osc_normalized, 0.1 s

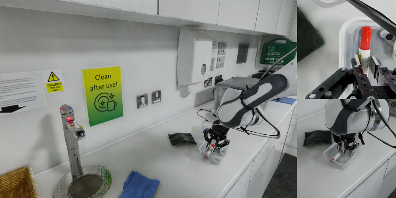R 531 -52 23, 23 7 -97, -92 -30 -24, 22. Camera 143 647 523, 76 -58 -30, -61 -79 -1

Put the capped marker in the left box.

[0.000, 0.003, 0.000, 0.000, 0.000, 0.000, 0.50]
